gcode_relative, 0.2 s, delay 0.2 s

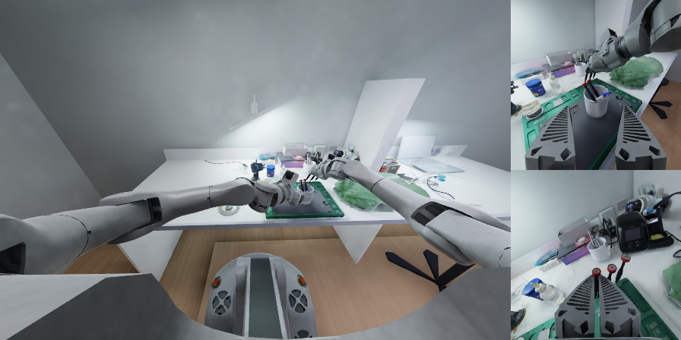R 550 -349 101, 83 -6 -56, -29 -89 -34, 7. L 316 -196 127, 64 -58 -50, -67 -74 0, 117. Base. Camera -236 28 577, 87 -1 -50, -2 -100 0

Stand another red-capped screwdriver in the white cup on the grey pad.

T1 G91 G1 X-0.6 Y1.3 Z6.6 A-2.2 B0.6 C0.0 S0.0
T2 G91 G1 X0.0 Y0.0 Z0.0 A0.0 B0.0 C0.0 S118.4
